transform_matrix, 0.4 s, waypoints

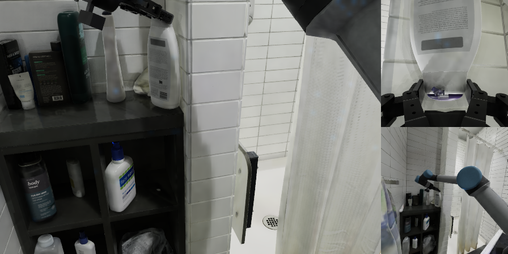R 683 215 511, 12 -90 -42, 99 13 0, 51. Camera -4 467 585, 81 -39 -44, -43 -90 0
matrix: -0.058 0.992 0.115 0.683 0.420 0.129 -0.898 0.215 -0.906 -0.003 -0.424 0.511; gripper: 0.051

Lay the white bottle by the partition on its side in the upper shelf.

matrix: 0.235 0.965 -0.114 0.566 0.530 -0.226 -0.817 0.285 -0.814 0.132 -0.565 0.506; gripper: 0.011
